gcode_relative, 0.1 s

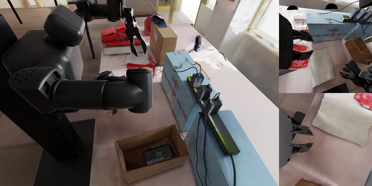R 175 -24 56, 1 3 -100, 41 -91 -3, 36. L 399 230 280, 30 -34 -89, -92 14 -37, 43. Camera 242 -593 788, 12 68 -72, 98 -17 0

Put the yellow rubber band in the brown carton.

T1 G91 G1 X-1.9 Y-0.9 Z-0.7 A-0.5 B0.3 C0.2 S36.4
T2 G91 G1 X0.0 Y0.0 Z0.0 A0.0 B0.0 C0.0 S43.6
